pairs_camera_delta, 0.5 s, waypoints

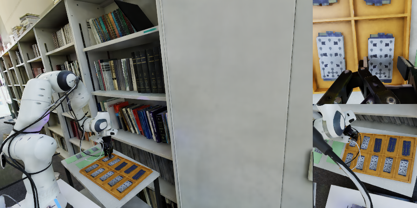R -366 391 1258, 5 98 17, -73 -8 68, 52. Camera 643, -12 -96 -25

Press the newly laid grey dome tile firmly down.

position x=-2 y=-9 z=-5 rotation rx=+0.6 ry=-0.2 rz=-0.2 grip=-29
